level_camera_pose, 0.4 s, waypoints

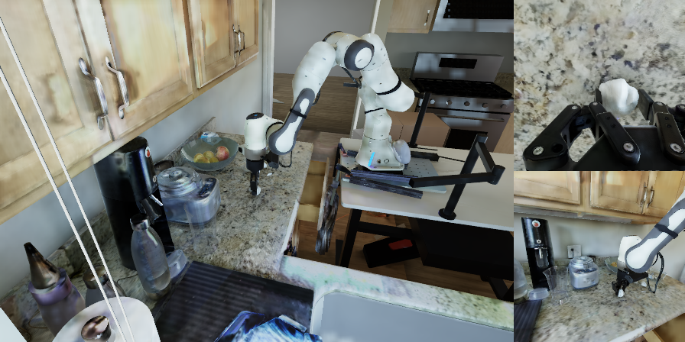R -9 730 1046, 0 100 0, -9 0 -100, 48. Camera 751, 0 52 86, 100 0 0
R498682512500600500491500400048

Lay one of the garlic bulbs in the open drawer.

R498682512500600500491500400008
